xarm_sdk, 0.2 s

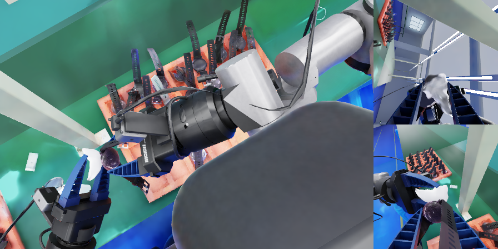R 259 106 313, 22 84 -49, 93 -34 -16, 45. L 270 140 316, 63 -72 30, 13 48 87, 44. Camera 129 26 897, 19 -12 -97, -52 -86 0
right.set_servo_cartesian([259.1, 106.4, 313.4, -161.7, -58.9, 54.2])
right.set_gripper_position(373)
left.set_servo_cartesian([269.6, 139.7, 316.1, 70.8, 23.1, 33.3])
left.set_gripper_position(362)

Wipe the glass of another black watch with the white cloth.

right.set_servo_cartesian([259.4, 104.4, 309.6, -161.9, -58.0, 54.1])
right.set_gripper_position(0)
left.set_servo_cartesian([269.5, 139.7, 315.8, 70.7, 23.0, 33.2])
left.set_gripper_position(0)
